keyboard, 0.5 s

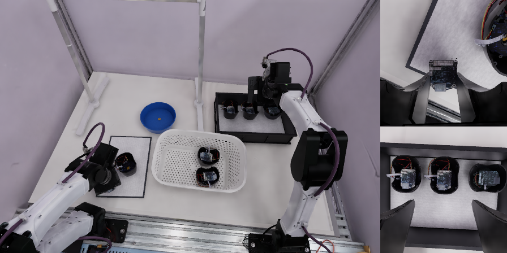R 304 709 628, -2 70 72, 100 0 2, 78. L -273 836 301, -18 92 34, 89 1 46, 35. Camera 874, 2 83 56, 100 -3 0

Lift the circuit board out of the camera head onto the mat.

R> x1 L> a1 f1 x12
